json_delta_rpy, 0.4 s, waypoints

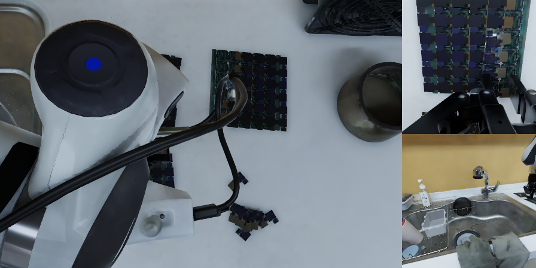R 570 -183 26, -1 0 -100, -7 100 0, 22. Camera 453 -208 699, 23 -13 -97, -3 -99 12

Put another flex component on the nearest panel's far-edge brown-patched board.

{"arm": {"position": {"x": 1.8, "y": -0.8, "z": -7.3}, "rotation": {"roll": 0.0, "pitch": -0.1, "yaw": 0.0}, "grip": 0.02}}
